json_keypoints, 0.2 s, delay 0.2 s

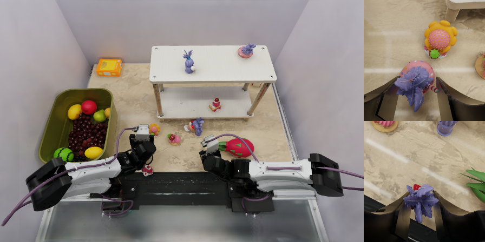R 139 -108 65, 73 37 -58, 46 -89 1, 33. L 218 179 57, 88 0 -47, -1 -100 -2, 53. Camera -167 9 954, 49 -1 -87, -1 -100 1
{"right": {"points": [51.4, -152.1, 134.6, 126.5, -84.6, 64.6, 150.7, -131.6, 65.2]}, "left": {"points": [111.6, 178.6, 113.0, 217.2, 142.3, 55.9, 218.0, 215.2, 57.6]}}

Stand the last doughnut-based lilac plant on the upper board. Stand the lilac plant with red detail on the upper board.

{"right": {"points": [79.2, -186.6, 260.2, 167.7, -145.2, 189.9, 174.5, -164.0, 190.2]}, "left": {"points": [119.3, 168.5, 242.7, 223.7, 143.2, 186.8, 226.7, 174.9, 187.3]}}
